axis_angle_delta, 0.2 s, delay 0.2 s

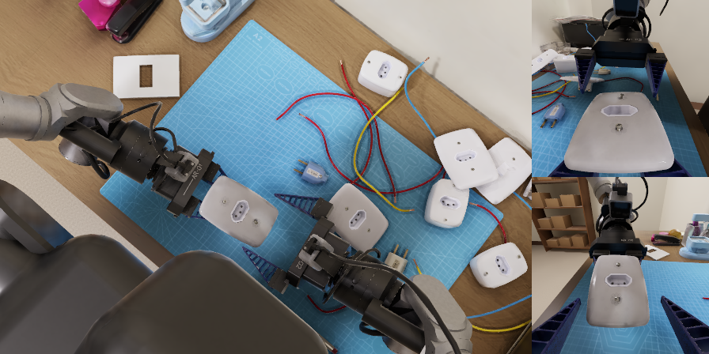R 230 53 100, -15 97 -17, 99 15 1, 102. L 219 103 81, 17 -97 -17, -98 -18 6, 37. Camera 152 -17 1127, 14 11 -98, 64 -77 0

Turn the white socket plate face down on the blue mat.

right position: -0.6 2.4 -0.3; rotation: -0.33 0.84 0.44 1.2; gripper: 10.3
left position: 0.0 0.0 0.0; rotation: 0.56 -0.26 -0.78 0.1; gripper: 2.0
